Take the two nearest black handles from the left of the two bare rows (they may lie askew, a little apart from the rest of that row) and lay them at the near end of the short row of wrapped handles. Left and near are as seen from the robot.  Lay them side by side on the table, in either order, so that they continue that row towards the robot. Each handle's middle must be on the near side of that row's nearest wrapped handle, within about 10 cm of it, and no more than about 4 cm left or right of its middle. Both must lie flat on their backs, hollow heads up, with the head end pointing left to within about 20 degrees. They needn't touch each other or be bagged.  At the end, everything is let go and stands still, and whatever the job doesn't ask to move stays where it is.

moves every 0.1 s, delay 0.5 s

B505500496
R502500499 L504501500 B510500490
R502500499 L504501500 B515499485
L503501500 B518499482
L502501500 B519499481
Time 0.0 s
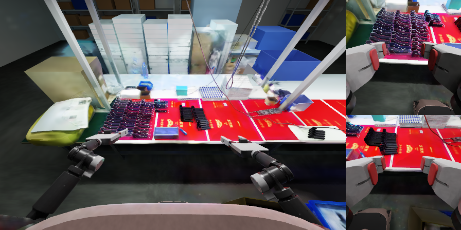C547 R606684365500565576600501499105e609624227 L395687381497567574600502503105e395622245 E500547

R502500499 B519499480
B519498480
B519498480
B518498480
B518498480
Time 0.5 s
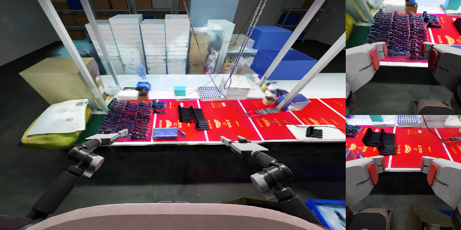C547 R611686367501565576600501499105e613625229 L400689384497567574600502502106e400624247 E500547

B518498480
B519498480
B519498480
B519498480
B519498480
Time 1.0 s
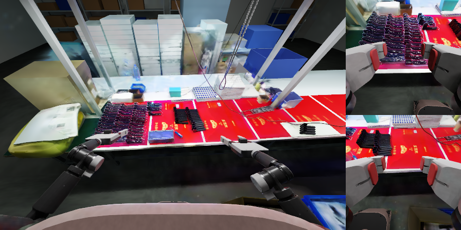C547 R606687365500565576600501499105e609627227 L395690381497567574600502503106e395625244 E500547

B519498480
B519498480
B519498480
B519498480
B519498480
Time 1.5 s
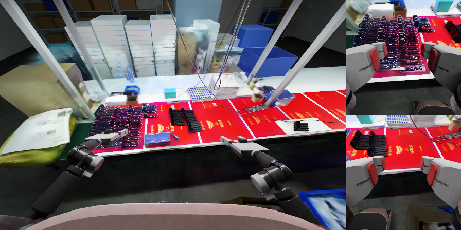C548 R602687363500565576600501499105e605627225 L392690380497567574600502502106e391625243 E500547

B518498480
B518498480
B518498479
B519498479
B519498480
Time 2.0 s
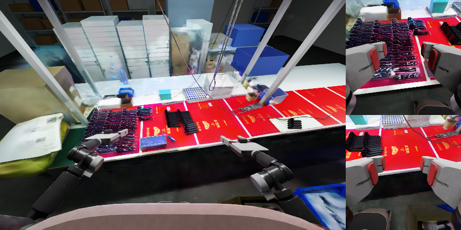C547 R603684363502565576600501496105e603624225 L393687385499567574600502500106e389622248 E500547

B519498480
B519498480
B519498480
B519498480
B519498480
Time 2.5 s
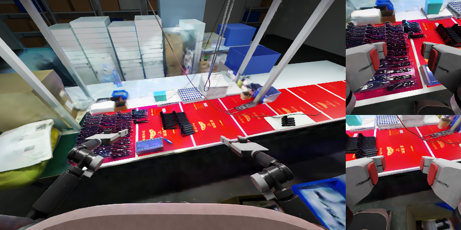C547 R606689363501565576600501498105e608630225 L396693381498567574600502502106e394628244 E500547

B519498480
B519498480
B519498480
B519498480
B519499480
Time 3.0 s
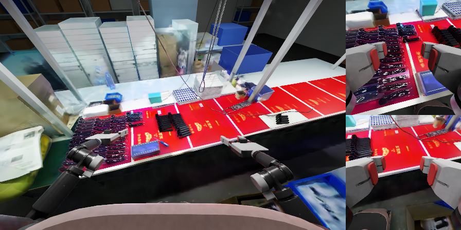C547 R604684366500565576600501499105e608624228 L394688383497567574600502502106e394623246 E500547

B519499480
B519499480
B519498480
B519498480
B519498480
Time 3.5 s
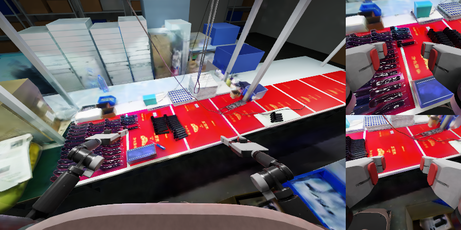C546 R604686365501565576600501498105e606627226 L394690383498567574600502502106e393625246 E500547

B519498479
B519498480
B519498480
B519498480
B519498480
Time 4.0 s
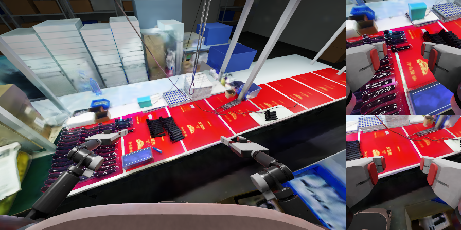C547 R607685365501565576600501498105e608625227 L397688385498567574600502501106e394623248 E500547

B518498480
B518499480
B518499480
B519499480
B519498480
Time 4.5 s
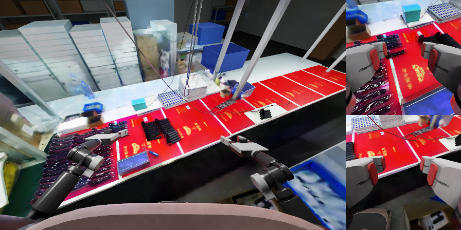C547 R611684366501565576600501499105e614624228 L400687384497567574600502502106e400623247 E500547

B519498480
B519498480
B519498480
B519498479
B519499479
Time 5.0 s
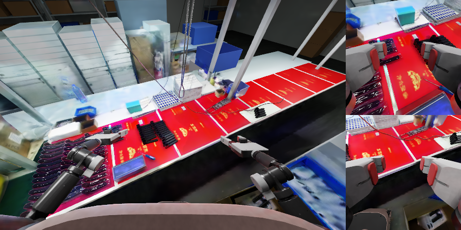C546 R606683368501565576600501498105e608624230 L396687387498567574600502501106e394622250 E500547

B519499480
B519499480
B519498480
B519498480
B519498480
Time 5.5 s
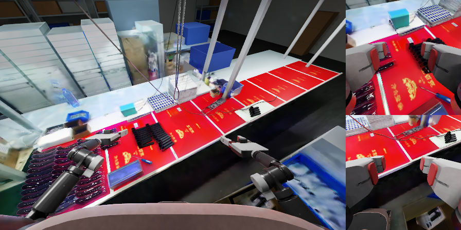C547 R604685364501565576600501498105e606626226 L394689383498567574600502501106e392624246 E500547

B519499480
B519499480
B519499480
B519498480
B520498480
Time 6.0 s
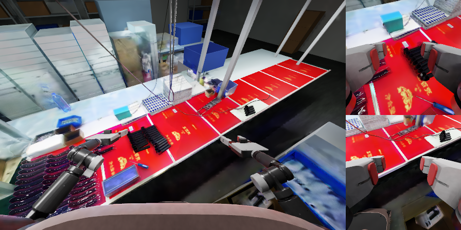C547 R606685367501565576600501498105e607625229 L395688385498567574600502501106e394623249 E500547

B519498480
B520499480
B519499480
B519499480
B519499480
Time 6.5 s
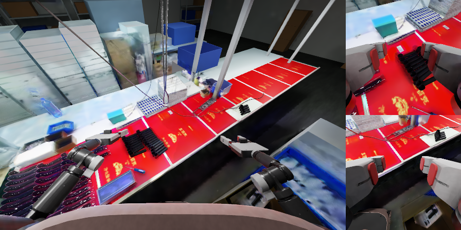C546 R605683366501565576600501498105e607624228 L395687385498567574600502501106e393622249 E500547

B519498480
B519498480
B519498480
B514499485
B510500490
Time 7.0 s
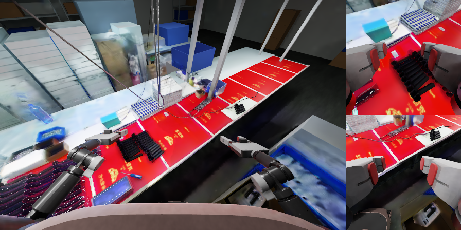C547 R604682364500565576600501499105e607623226 L394686381497567574600502502106e393621244 E500547

B505500495
hold
hold
hold
hold
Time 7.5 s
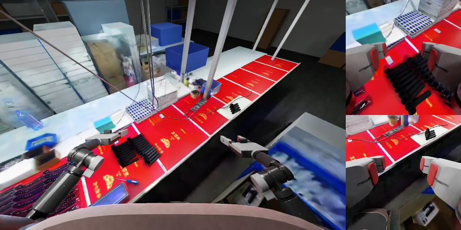C547 R602686368500565576600501499105e605626230 L392690386497567574600502502106e391625248 E500547

L501503499499499499500e500500501
L503510494496497496500e500499505
L506518486492494493500e500498509
L509524479488490490500e500497513
L512528472484488488500e500496517
L515528466482487488500e500494519
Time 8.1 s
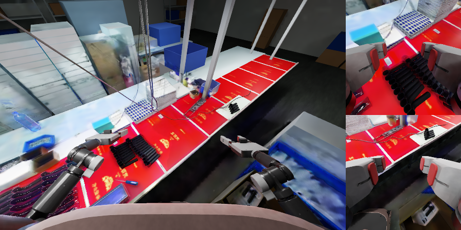C547 R602686368500565576600501499105e605626230 L392690385497567574600501503106e391624249 E500547

L517526459481486489500e500494519
L516522451479485491500e500493518
L515517447479485493500e500492519
L513510448480486495500e500492518
L509504449481488497500e501492517
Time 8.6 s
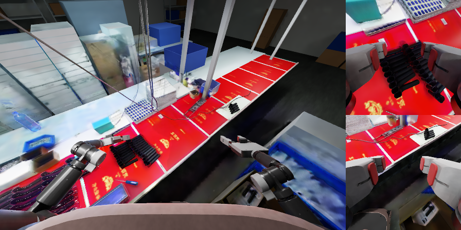C547 R602686368500565576600501499105e605626230 L396703373499582557597486522106e391623254 E500547

L505499453483490499500e500493515
L503496460486491500500e500493513
L501495471490494501500e500495509
L500497485494497501500e500497506
L500499494e500499503
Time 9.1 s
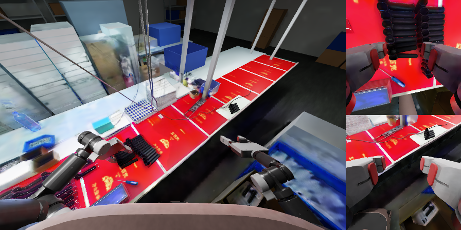C547 R602686368500565576600501499105e605626230 L404713344501598520584488554106e391619264 E500547

hold
hold
hold
hold
L499504503500499500491
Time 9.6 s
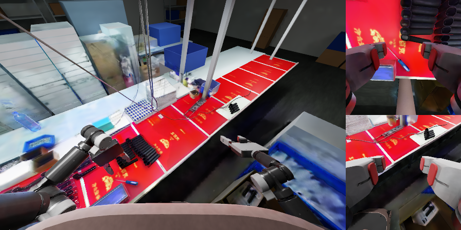C547 R602686368500565576600501499105e605626230 L405712328500600500576500565106e391616270 E500547

L498509505501498500491
L497511506500497500491
L497511506500497500490
L496511506500498500495
L496511506500498500491
L497511506500498500493
L497512504500498500490
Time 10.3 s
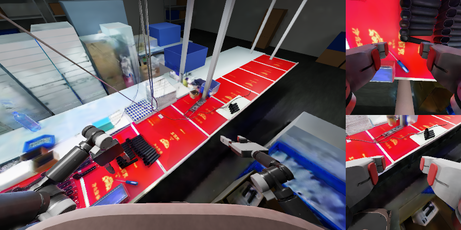C547 R602686368500565576600501499105e605626230 L405714329499600500575500566090e391616270 E500547

L498511504500499500495
L498512504500499500495
L498510503500500500495
L499508502
L500504501500500500472
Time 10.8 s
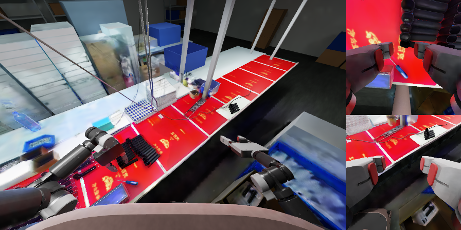C547 R602686368500565576600501499105e605626230 L403720332499600500572500569069e392614273 E500547

L500501500500500500470
hold
L500500501500500500505
hold
hold
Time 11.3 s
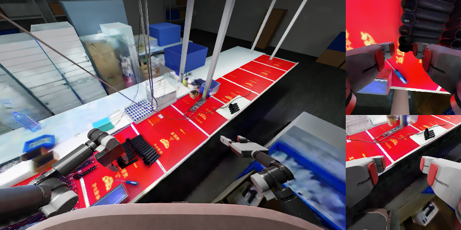C547 R602686368500565576600501499105e605626230 L402726334499600500571500570048e392613274 E500547

L501500500500500500505
hold
hold
hold
hold
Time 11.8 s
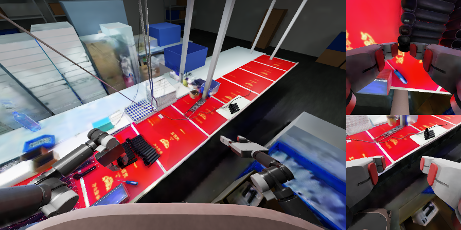C547 R602686368500565576600501499105e605626230 L402726334499600500571500570030e392613275 E500547

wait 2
L500497500
L500494500
L500491500
L500488500
L500487500
L500487500
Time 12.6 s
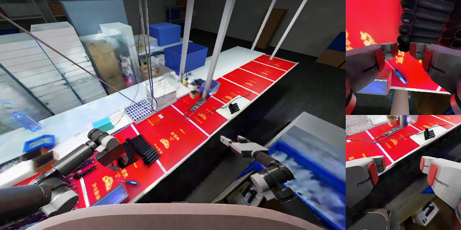C547 R602686368500565576600501499105e605626230 L402726334500600500571500570030e392613275 E500547

L500487501
L500487501
L500487501
L500487500
L500487500
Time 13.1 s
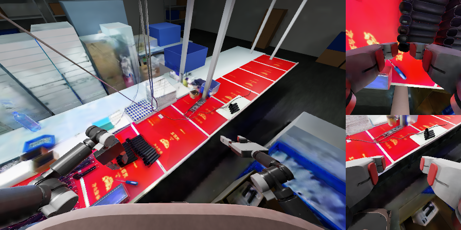C547 R602686368500565576600501499105e605626230 L403719334500600500572500570030e392613274 E500547

L500487500
L500493501
hold
hold
hold
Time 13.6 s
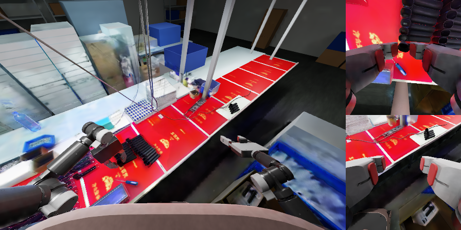C547 R602686368500565576600501499106e605626230 L403712334500600500572500570030e391613274 E500547

L496500500e499501498
L484501500500499500500e496501497
L470502499500497501500e493501496
L456502496500496501500e490501495
L446502493499495501500e488501494
L439502488499494500500e487500494
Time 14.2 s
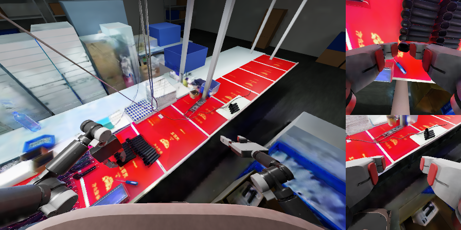C547 R602686368500565576600501499106e605626230 L402710334500600500572500570030e391613274 E500547

L436501484500494500500e486501491
L436500479500493500500e487500491
L438501474500494500500e488500491
L443501470500494500500e488500491
L451500470500494500500e490500492
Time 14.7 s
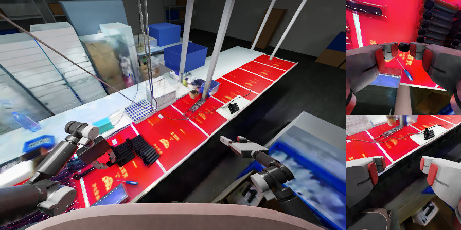C547 R602686368500565576600501499106e605626230 L381711331499600499567501574030e386613272 E500547

L460500472500494499500e492499493
L469500476501496499500e493499495
L477499481501497500500e496500495
L487500489e497500498
L495500496e498499500
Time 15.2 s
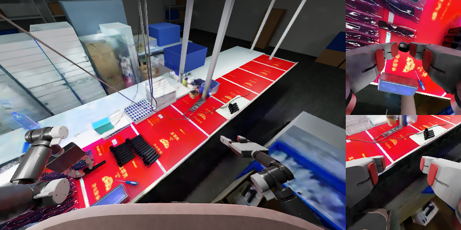C547 R602686368500565576600501499106e605626230 L348711319499600500559501581030e380613267 E500547

hold
hold
hold
hold
L502506499500498499500
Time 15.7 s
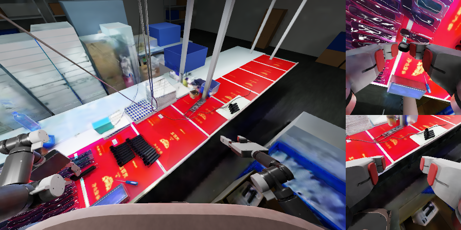C547 R602686368500565576600501499106e605626230 L335711309499600500554500584030e377613265 E500547

L503510499500496499500
L502511499
L502512499
L501513499
L501513500
L501512499
L500512499
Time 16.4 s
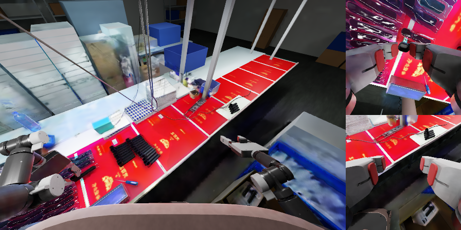C547 R602686368500565576600501499106e605626230 L335713308500600500552500585030e377613265 E500547

L500512499
L501512499
L501510500
L500508500
L500504500500500500525
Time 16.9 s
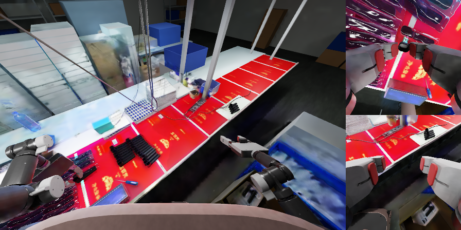C547 R602686368500565576600501499106e605626230 L336719308500600500552500586030e377613264 E500547

L500502500500500500525
L500500500500500500507
hold
L500494500500500500506
L500489500500500500505
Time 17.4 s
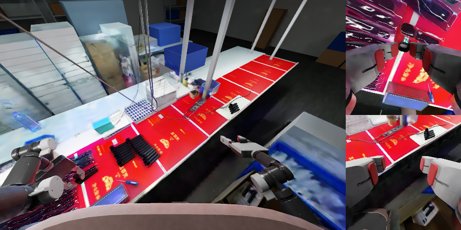C547 R602686368500565576600501499106e605626230 L336725308500600500552500585038e376613264 E500547

L500487501500500500511
L500487500500500500512
L500493500
L500492501500500500523
L500488500500500500525
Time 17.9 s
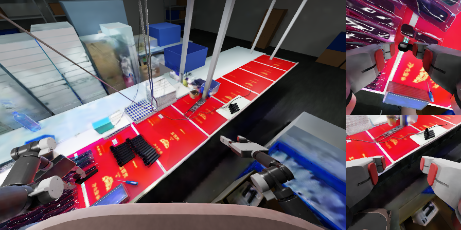C547 R602686368500565576600501499106e605626230 L336723308500600500552500585056e376613264 E500547

L500493501500500500507
L500494501500500500516
L500492500500500500516
L500495501500500500505
hold
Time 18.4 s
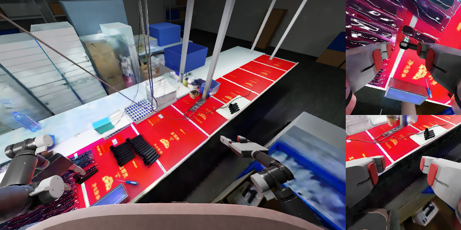C547 R602686368500565576600501499106e605626230 L335718307500600500552501586086e377613264 E500547

hold
hold
hold
L503500502e501501499
L509501508500502500500e503501500
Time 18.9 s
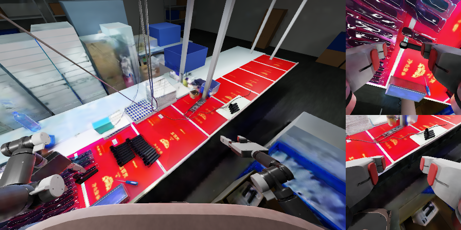C547 R602686368500565576600501499106e605626230 L335715308500600500551500586106e377613264 E500547

L517502516500503501500e504501502
L527502523500504501500e506501504
L537503527500506501500e507501506
L546504529499507501500e508501507
L553504528499508500500e509500509
L560504526500509500500e511501508
L564504523501508500500e512502507
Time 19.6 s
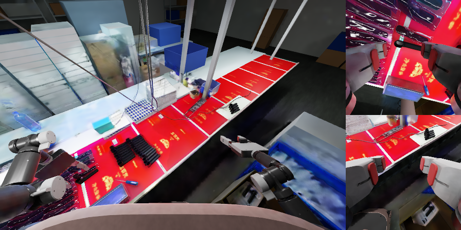C547 R602686368500565576600501499106e605626230 L341715313499600500554501584106e378613265 E500547

L566504517500508500500e513501507
L564504511500508499500e513500508
L558503506500507499500e512501506
L548502502500506500500e510500505
L536501500500505500500e507501503
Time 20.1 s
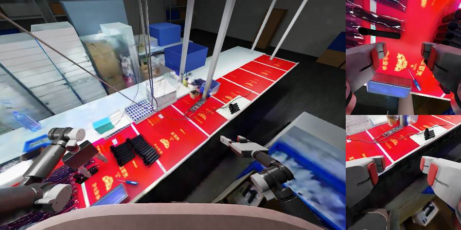C547 R602686368500565576600501499106e605626230 L368717328498600500564502577106e383613269 E500547

L521501499e504500501
L507500500e501501500
hold
hold
hold
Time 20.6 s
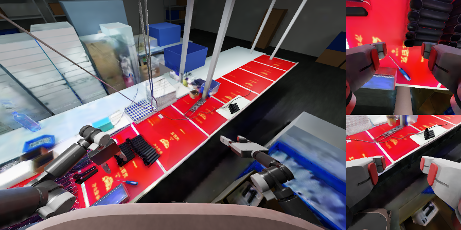C547 R602686368500565576600501499106e605626230 L398718332499600500573501569106e389614273 E500547

hold
L497503503500500499481
L494505507500501499481
L494506508500501500481
L493508508500500500485
L495510506500500500496
L496511504500500500493
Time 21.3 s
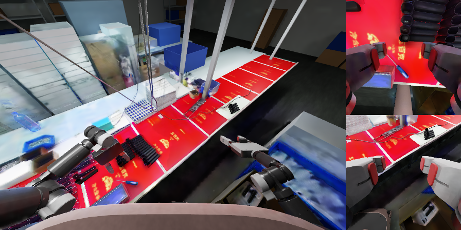C547 R602686368500565576600501499106e605626230 L402719332499600500574500567097e390613274 E500547

L498509503500500500495
L499508503
L499504501500500500474
L500500500500500500469
L500500500500501500505
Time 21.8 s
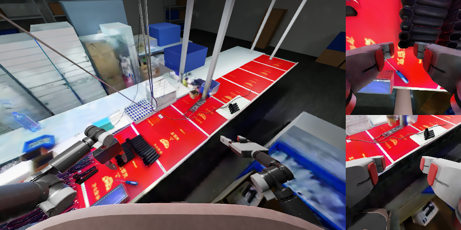C547 R602686368500565576600501499106e605626230 L399723336500600500574500567063e389611277 E500547

hold
hold
hold
hold
hold
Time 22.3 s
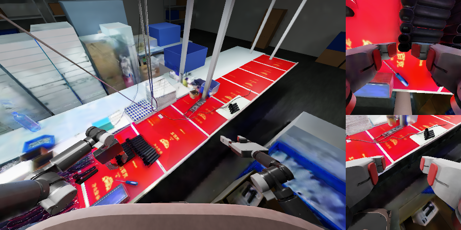C547 R602686368500565576600501499106e605626230 L398726337500600500574500567028e390610278 E500547

hold
hold
hold
hold
hold
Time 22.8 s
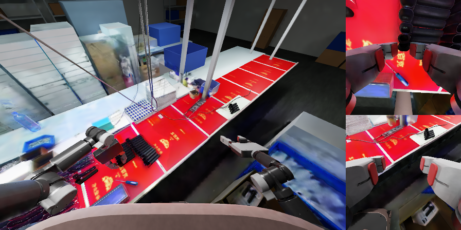C547 R602686368500565576600501499106e605626230 L398726337500600500574500567031e390610278 E500547

L500497500
L500494500
L500491500
L500488500
L500487501
L500487501
L500487500
L500487500
L500487500
L500487501
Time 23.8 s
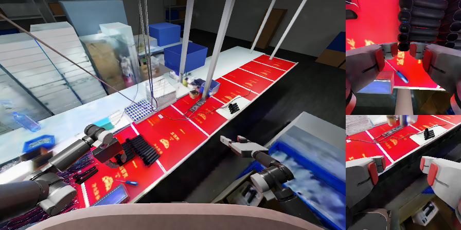C547 R602686368500565576600501499106e605626230 L399721337500600500575500566030e389610278 E500547

L500487501
L500487500
L500493500
hold
hold
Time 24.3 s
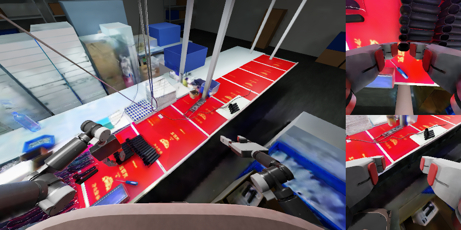C547 R602686368500565576600501499106e605626230 L399714337500600500575500566030e388610277 E500547

hold
L498500500e499501498
L491500499e498503496
L480500496501499499500e496505492
L470501493501499498500e494507488
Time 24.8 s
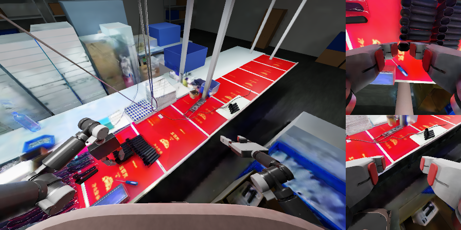C547 R602686368500565576600501499106e605626230 L399710337500600500575500566030e388610277 E500547

L461502488e493506487
L454502484500499499500e493506486
L450503478e493507484
L446502472500498499500e493508482
L444502466500497500500e494507481
L447502462500497501500e496507481
